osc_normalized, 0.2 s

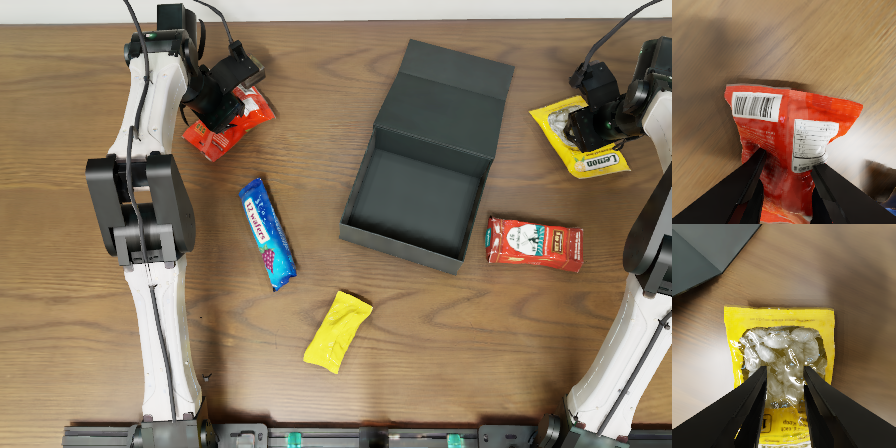R 513 -358 27, 36 17 -92, 40 -92 -1, 34. L 543 233 31, 18 -30 -94, -75 -65 6, 31. Camera 32 31 899, 34 2 -94, 1 -100 -2

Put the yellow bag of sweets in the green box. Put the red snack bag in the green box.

[-0.024, 0.031, 0.179, 0.000, 0.000, 0.000, 0.40, -0.041, -0.042, 0.158, 0.014, 0.016, 0.006, 0.47]
